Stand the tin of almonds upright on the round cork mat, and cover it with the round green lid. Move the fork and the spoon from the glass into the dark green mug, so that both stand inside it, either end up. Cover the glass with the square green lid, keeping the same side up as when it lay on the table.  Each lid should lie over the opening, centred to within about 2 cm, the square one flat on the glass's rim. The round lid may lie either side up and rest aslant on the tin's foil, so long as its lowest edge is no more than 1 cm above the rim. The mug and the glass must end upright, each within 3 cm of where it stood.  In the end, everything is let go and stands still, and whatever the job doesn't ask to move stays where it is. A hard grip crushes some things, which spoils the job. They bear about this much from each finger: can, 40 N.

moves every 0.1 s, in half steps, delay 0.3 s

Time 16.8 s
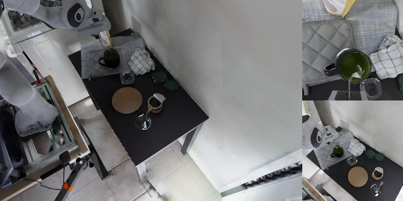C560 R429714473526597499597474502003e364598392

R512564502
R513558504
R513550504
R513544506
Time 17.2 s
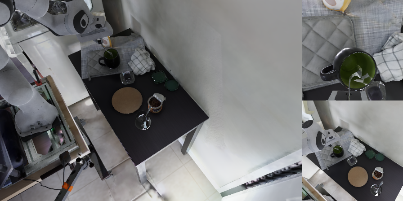C560 R430722472526597499597474502003e370600396

R511532506
R509530507
R507528507
R507530507
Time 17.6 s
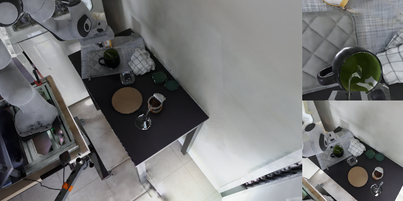C560 R431729472526597499597474502003e374602399

R505532507
R505532507
R505526507
R505520507
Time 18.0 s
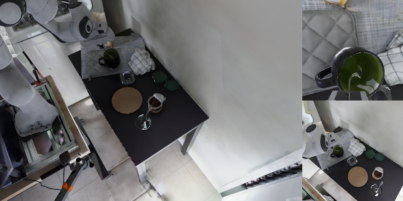C560 R431731471526597499597474502003e376603400

R504516510
R503512508
R503512508
R503512506
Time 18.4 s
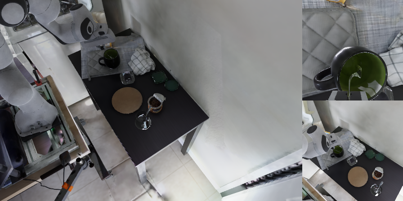C560 R431733471526597499597474502003e377604402

R503510504
R502506502
hold
hold
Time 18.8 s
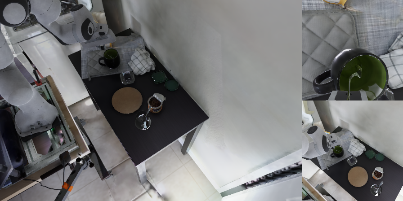C560 R432734472525597500597475501003e378604402

R500496500
R500496498
R500496498
R500496498
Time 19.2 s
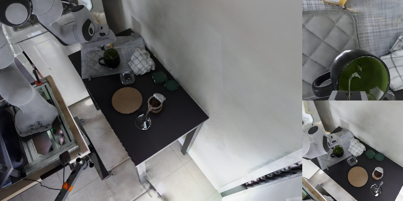C560 R432735473525597501597475501003e379605403

R500496498
R500496498
R500496498
R498496498
R498496498
R498496498
R498496498
R498496498
R498496498
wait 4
R497500496
R497502496
R497502496
R497502496498500500524
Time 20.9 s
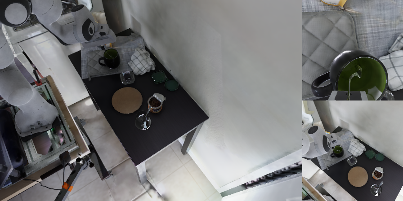C560 R432734473525597501597475501003e379605403

R497500496500500500524
R500500498500500498516
hold
hold
hold
